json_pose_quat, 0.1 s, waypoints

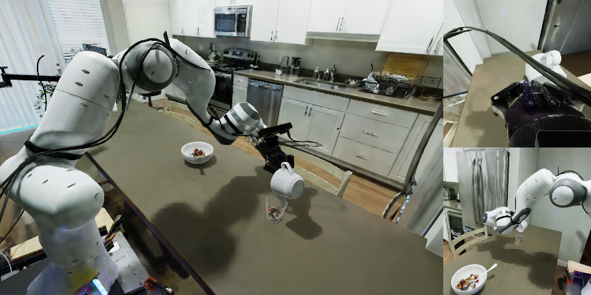R 599 -247 167, -23 -89 -39, -96 26 -2, 9. Camera 6 -500 617, 62 62 -49, 72 -70 2
{"arm": {"position": [0.599, -0.247, 0.167], "rotation": [0.433, 0.501, -0.667, 0.342], "gripper": 0.009}}

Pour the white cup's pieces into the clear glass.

{"arm": {"position": [0.583, -0.228, 0.170], "rotation": [0.355, 0.541, -0.712, 0.272], "gripper": 0.000}}
